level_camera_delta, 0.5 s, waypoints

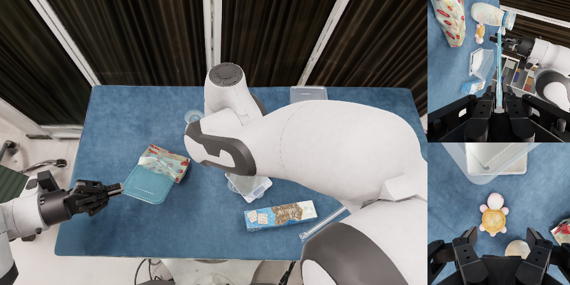R 9 781 341, -3 100 0, -81 -2 -59, 68. L -248 663 151, 91 23 35, 9 -93 36, 7. Camera 864, -1 92 39, 100 1 0

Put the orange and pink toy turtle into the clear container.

R505518507499505496499 L556589474543493489493
